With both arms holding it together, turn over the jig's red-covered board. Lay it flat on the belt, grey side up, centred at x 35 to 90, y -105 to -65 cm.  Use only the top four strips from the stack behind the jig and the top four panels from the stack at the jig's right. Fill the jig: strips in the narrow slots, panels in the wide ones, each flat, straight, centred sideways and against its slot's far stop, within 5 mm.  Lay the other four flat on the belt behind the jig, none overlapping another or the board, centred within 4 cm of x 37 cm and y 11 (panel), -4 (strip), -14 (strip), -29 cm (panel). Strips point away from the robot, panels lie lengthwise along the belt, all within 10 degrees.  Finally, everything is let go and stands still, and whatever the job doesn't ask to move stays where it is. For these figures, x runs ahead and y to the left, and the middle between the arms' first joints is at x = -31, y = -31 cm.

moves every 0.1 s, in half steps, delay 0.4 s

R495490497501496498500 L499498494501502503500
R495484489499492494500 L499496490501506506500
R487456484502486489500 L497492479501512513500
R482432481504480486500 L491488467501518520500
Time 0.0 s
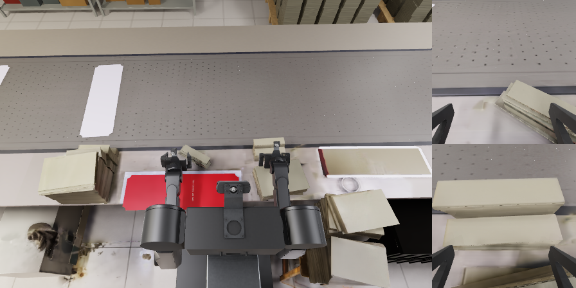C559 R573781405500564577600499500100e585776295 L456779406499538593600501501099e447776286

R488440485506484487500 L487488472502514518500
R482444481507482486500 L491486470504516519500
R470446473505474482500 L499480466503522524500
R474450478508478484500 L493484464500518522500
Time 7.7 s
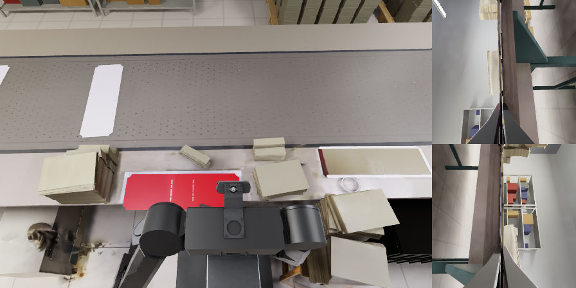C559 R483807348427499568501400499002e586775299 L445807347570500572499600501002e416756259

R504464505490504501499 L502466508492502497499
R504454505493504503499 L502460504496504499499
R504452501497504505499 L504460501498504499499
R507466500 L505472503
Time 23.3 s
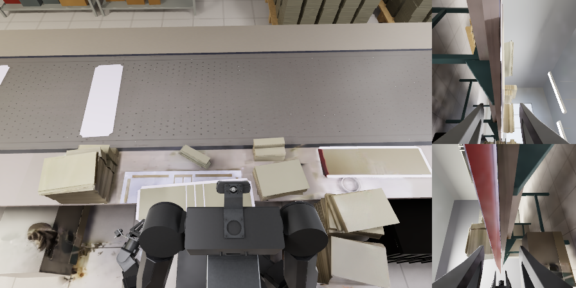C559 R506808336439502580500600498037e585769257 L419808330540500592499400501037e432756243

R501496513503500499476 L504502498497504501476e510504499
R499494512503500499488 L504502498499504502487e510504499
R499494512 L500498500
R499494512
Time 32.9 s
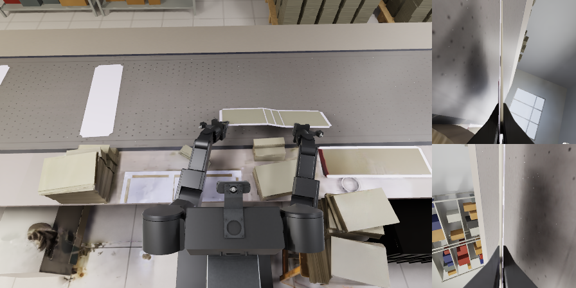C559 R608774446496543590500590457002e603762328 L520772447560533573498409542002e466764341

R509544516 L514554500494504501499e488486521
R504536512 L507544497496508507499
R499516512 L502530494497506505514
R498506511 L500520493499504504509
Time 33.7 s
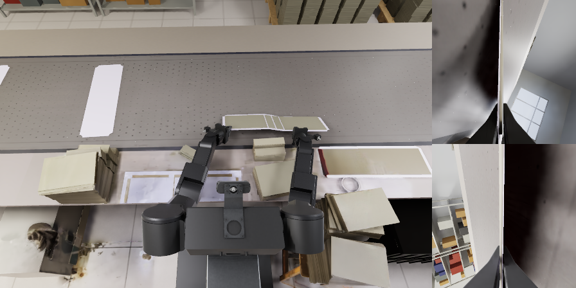C559 R613790451499546589499589454002e601760333 L524788452561536571498412547003e466759348

R497504505 L456490461504504508500
R498504503 L465482469504504505517
L476478467501504503517
L469468467504502501510
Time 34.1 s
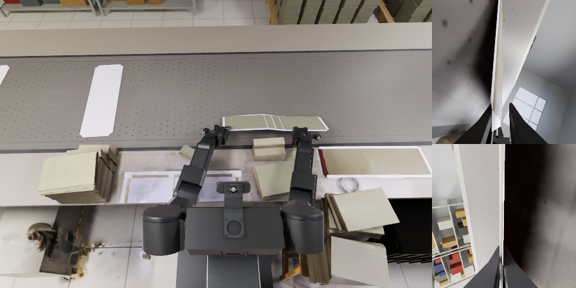C559 R613790451499546589499589454002e601760333 L522787448562537570497413549016e463761344

L465484469
L472498477
L480498479499502502508
L482498481499502502508
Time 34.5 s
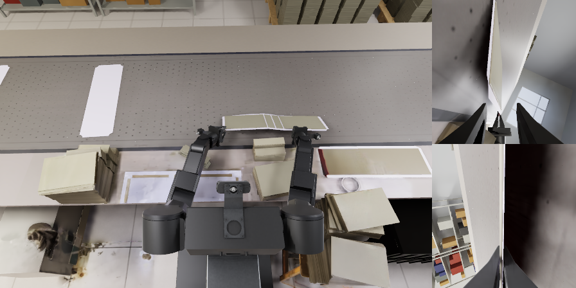C559 R612790452499546589499589454002e601760334 L515781443561536570499412547031e456764339

L479500481499502502505
L481506482
L482506483
L483506482
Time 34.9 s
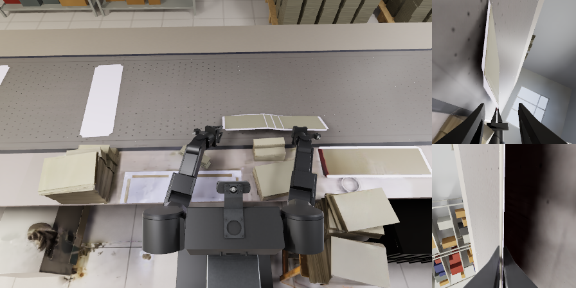C559 R612790452499546589499589454002e601760334 L511777440561536570499411546037e453765337

L483506482
L487510484
L490514486
L494518487
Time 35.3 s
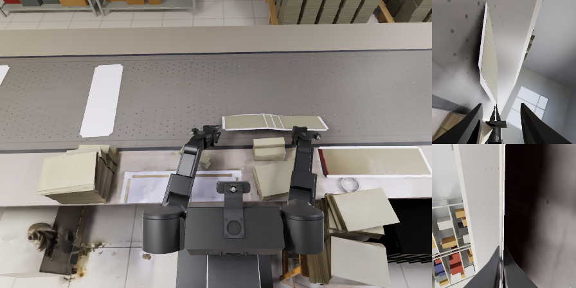C559 R612790452499546589499589454002e601760334 L509775439561536570499411546039e451765336

L493518488
L493518488
L493518488
L495516489
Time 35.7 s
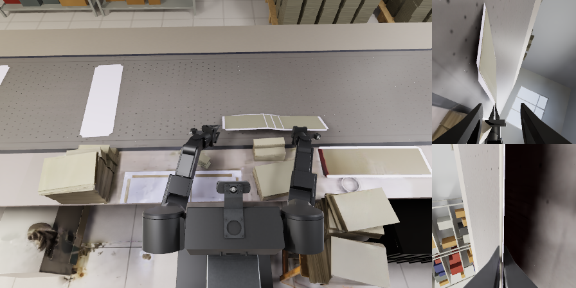C559 R612790452499546589499589454002e601760334 L508773439561536571499411546039e450766335

L500508493
L504500498
L504500498
hold
hold
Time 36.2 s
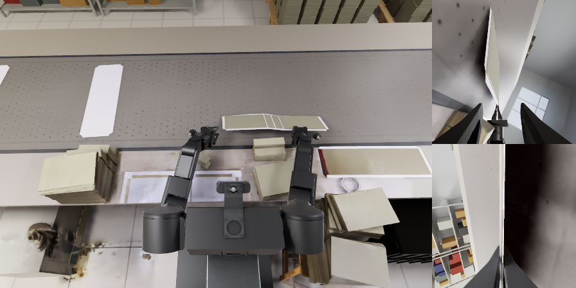C559 R612790452499546589499589454002e601760334 L506776438561537570500412547039e449766334

hold
hold
hold
R511500498 L497500498501502506500
R523500498 L493498496502504511500
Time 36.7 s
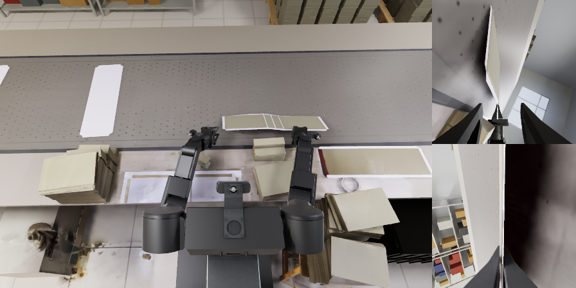C559 R612790452499546589499589454002e601760334 L507776437561537570500412547039e449766334

R553500500 L488496492503508524500
R583498498 L483492493507510533500
R610498494498504496499 L482482495510512536500
R619498491498506496499 L482474498513514535500
R587498493498506496499 L490476501509510523500
R584496494498506499499 L488482499508508524500
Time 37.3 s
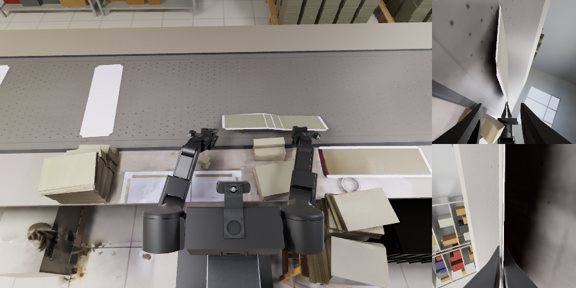C559 R612791452497546589499589454002e601759335 L506777435561542567508412548039e447765334

R589496493 L486486496509510530500
R586496490498506499499 L489484498507510522500
R591498486497508498499 L484480502508508524500
R586500490 L484484499509510533500
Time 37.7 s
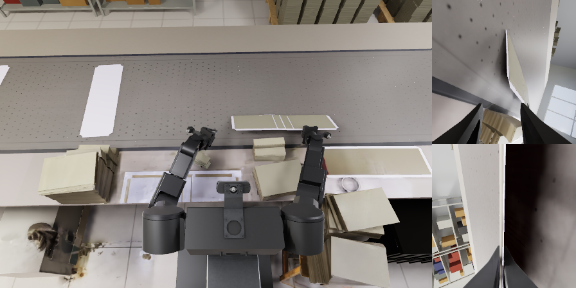C559 R627791453497546589500589454002e609753337 L503776433556553564532415542039e438761338

R579512486494506498514 L484480494510516538500
R569522476491506499506 L481478497510516538500
R543532476491504499507 L481478497512514537500e474460531
R532534478489504498500 L483480493512514537500e478462529
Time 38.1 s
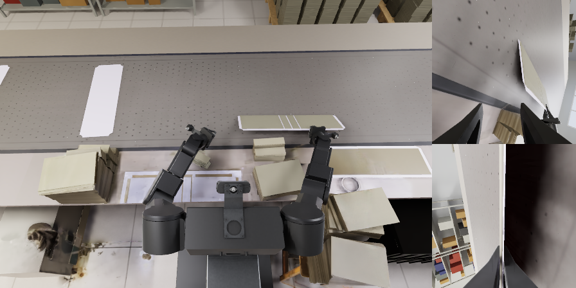C559 R637791453497545589500589455002e614748340 L500776430550561562550422538039e434756341

R528514487495502497519 L488484489510516536500
R527500492501502496517 L486482493509518537500
R527492477501502496510 L482488495507520533500
R527486463 L483496493504524529500
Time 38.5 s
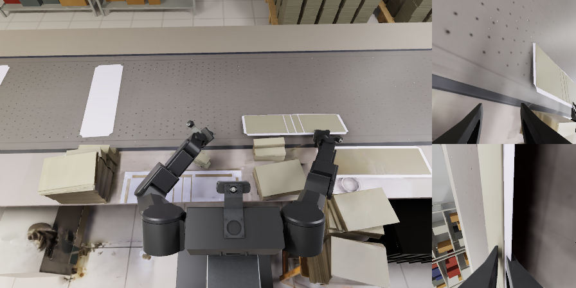C559 R643799450498551586498586449009e617743343 L496775428539570560572436528039e427748347

R526456462507502493500 L482510491499528526491
R526438462506502494500 L481514489496530524491
R523408477509500494517 L479510495498526521489
R522380496512500493517e507518461 L477510502501522520495
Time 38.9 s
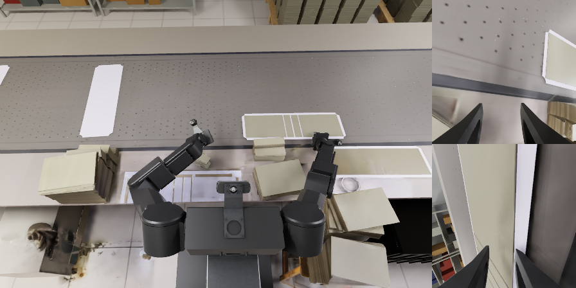C559 R643803448498555584497584445026e617742344 L494774425530576558586452517039e423741352

R519372508516500491510e505510475 L479512503499518519500
R514374512517502492509 L481514499498522521495
R505392503512500496508 L479512498497528522494e491472511
R508430498508500496505 L473516497496528524491
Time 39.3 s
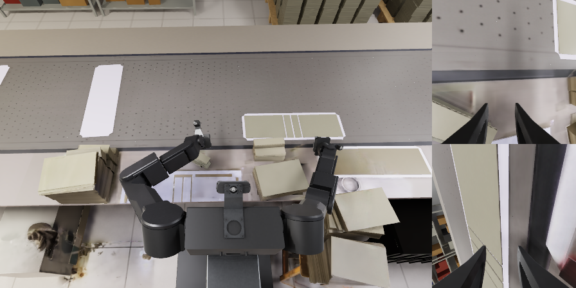C559 R643802439497559581497581441033e617751331 L492777420531582548594465499028e418732355

R516450501509500494500 L472520498497526522495
R520466499508500496500 L472520498498528525493
R521470497507502497500 L474518499498528525500
R522472496505502496500 L476518500498528525495
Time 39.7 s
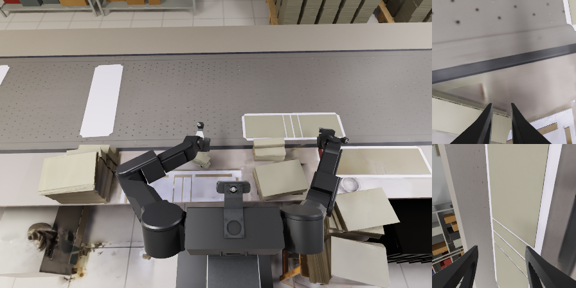C559 R642784440498556583498583444049e617753329 L490782416528588538595479479017e416726358

R521470497505502496500 L475520498497528522500
R518476498505502496500 L479520498499518516495
R511486498 L481516504502508511500
R502498497 L488514504503504507500
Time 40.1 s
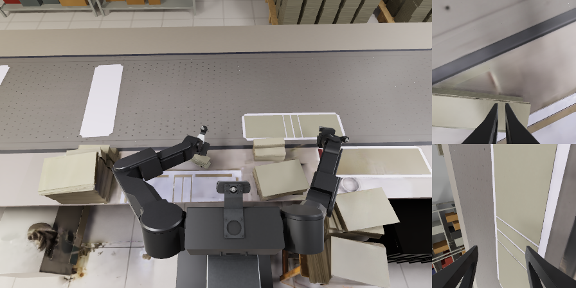C559 R642782440498555584498584445050e617753328 L487787412522594528591491459006e415721360

L491510506503504507500
L492510504
R502496501 L495510504
L496510502
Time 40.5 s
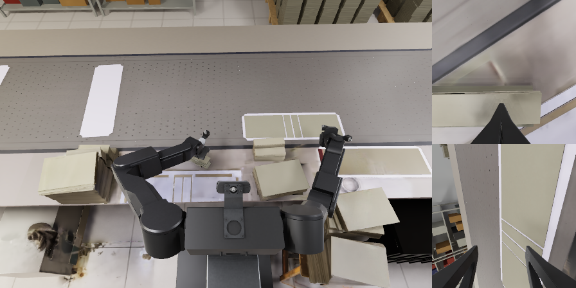C559 R644779440499553585499585447050e618752328 L485791410517596523585498448000e415719361

L497514501
L497512501
L496510502
L496510502
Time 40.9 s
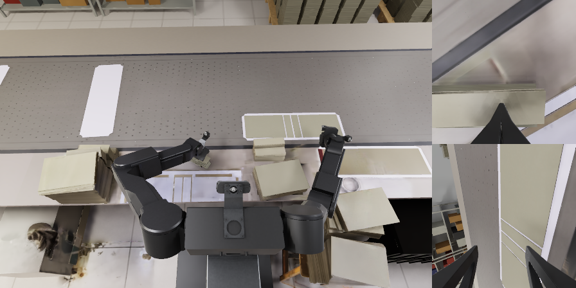C559 R644779439499553585499585447050e618752327 L484793409515596523585499447000e415719361

L496510502
L496508502
L496508502
L497508501
L497508501
L497508501
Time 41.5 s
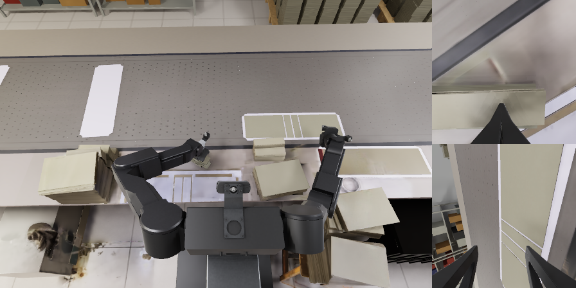C559 R644779439499553585499585447050e618752327 L484794409515596523584499446000e415719361

L496508499
L496508499
L496508499
L497508501
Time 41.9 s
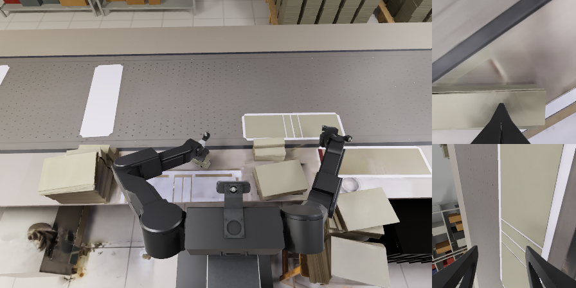C559 R644779439499553585499585447050e618753327 L484794409515596524584500446000e415719361

L498508499
L496508499
R490496486498496499500 L494494508
R483492472498494499500 L494482520
R473488451497492498493 L495472528
R465490438494490498493 L497464534
R460482437497488498500 L503460531
R462474441499490497494 L509462526
R462474438498490496494 L511470519503500495500
R459476436498488496500 L512474515503500495500
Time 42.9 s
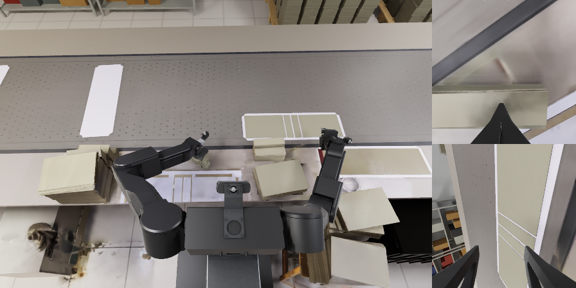C559 R641778433496556583501583444045e619755322 L482793411513597523585501447000e415719361

R473482458499492497500 L513474513503500495500
R475484459499492497494 L513474513503500495500
R468486447496490499494 L513474513503500495500
R462484431495488497500 L511478512
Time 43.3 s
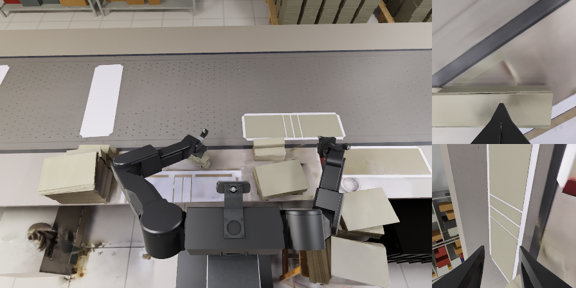C559 R633774420491558581505581442036e620757311 L481792412512597523585502447000e415717362

R474488456498494496500e495508465 L508488506
R472484459499492497494e491508470 L507496500
R465486448497492498494 L507498497
R454490435496490499500 L507498497
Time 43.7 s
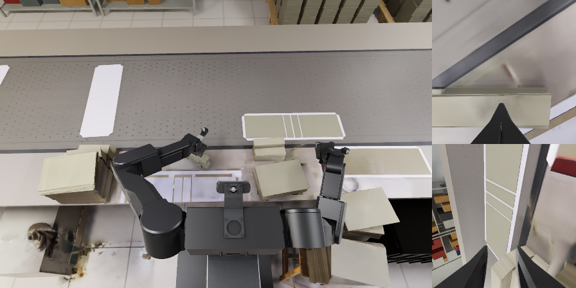C559 R628772411487560579508580440030e621758303 L481790414513596524585501448000e415717362

R468498454497494498500 L507498497
R463494465497496498494 L506498499
R446496462494496498494
R435498457494494498500
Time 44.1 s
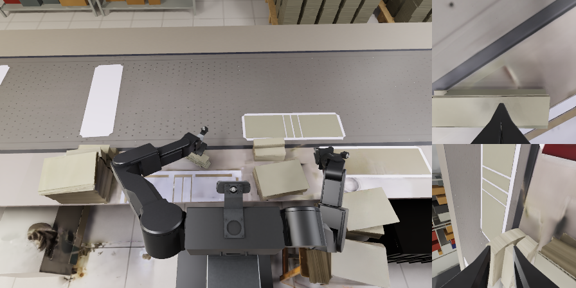C559 R622768401483562577513578439023e622759296 L482789414514596524585501448000e415716362

R424506466494494498494
R413514475493496500494
R406516478492496502500
R433510489
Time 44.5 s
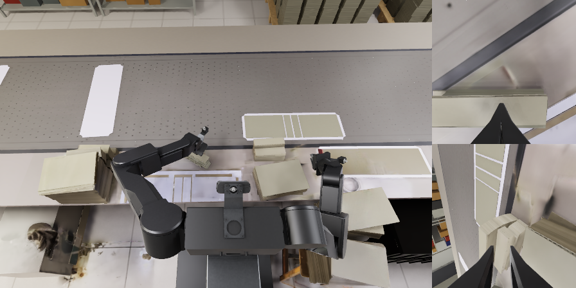C559 R616766393482565574515576437017e621759291 L482789414514596524585501447000e415716362

R441506491498498499500
R445508489494502498500
R428504493
R441498499500498500500
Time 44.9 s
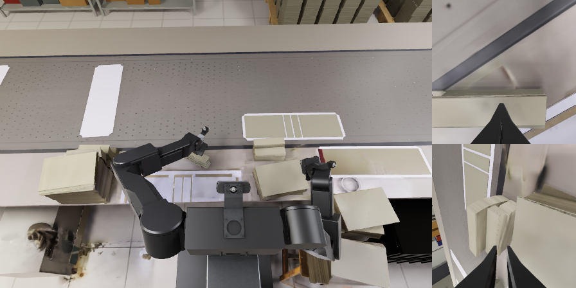C559 R603768387481570569516572432010e618762290 L482789414514596524585501447000e415716362

R455502496
R466500501
R471502500499498502490
R472502498497500501490
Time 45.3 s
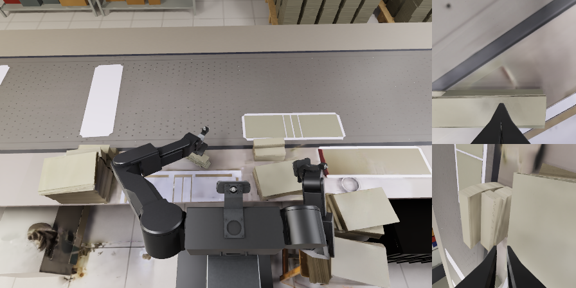C559 R595769385483573567517569429010e614764292 L483789414514596524585501447000e415716362

R470500502
R469500503
R471502500
R472502498499498502500
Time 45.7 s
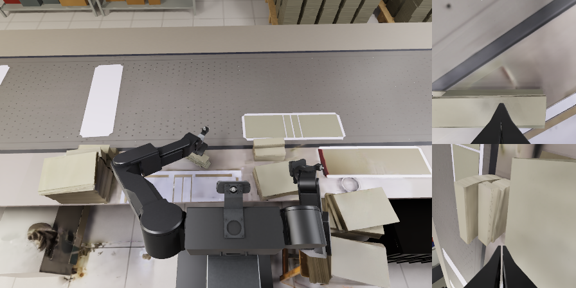C559 R590770383484574565517567428001e612765294 L483789414514596524585501447000e415716362

R476502500
R482502502e472514510
R483502503e473514508
R472504503498498506500
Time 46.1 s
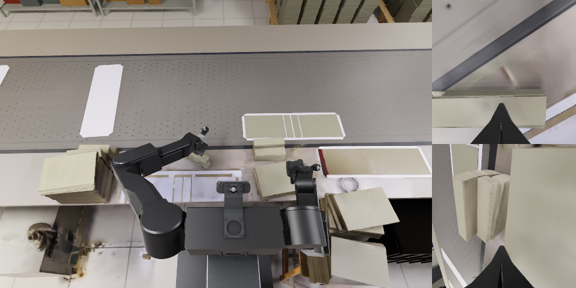C559 R588770383484574565518567428000e610766295 L483789414514596524585501447000e415716362

R482504502
R488504504
R488504504e497502501
R494502501e504498498
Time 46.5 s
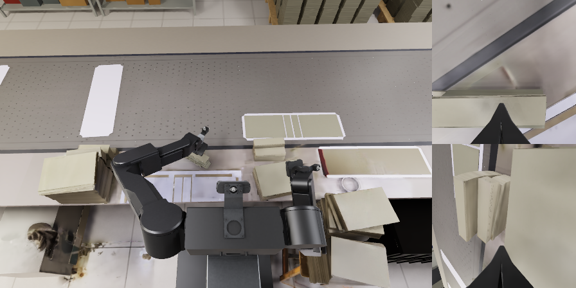C559 R587770383485574565518567428000e607768296 L483789414514596524585501447000e415716362

Re508496496
Re508496496
Re509496497
Re511494495
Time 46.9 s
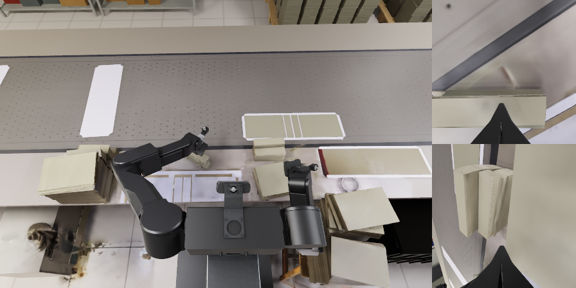C559 R585769383483574566518568429000e605769297 L483789414514596524585501447000e415716362

Re511494495
Re511494495
Re512494493
Re513494494
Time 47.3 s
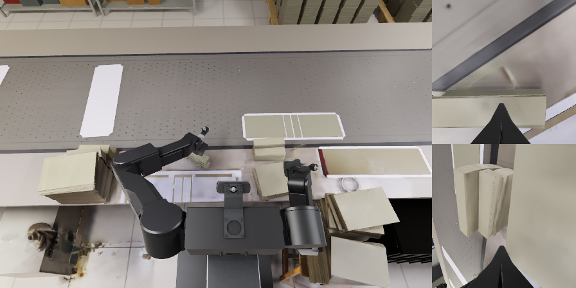C559 R585769383483574566518568429000e605769297 L483789414514596524585501447000e415716362

Re513494494
R501502498499496497500 L512500489
R502502497499490494500 L524502478
R509506494497482486500 L547506459500500500500
R521510490496478481500 L560510446
R522512488495480482500e544476484 L559518441
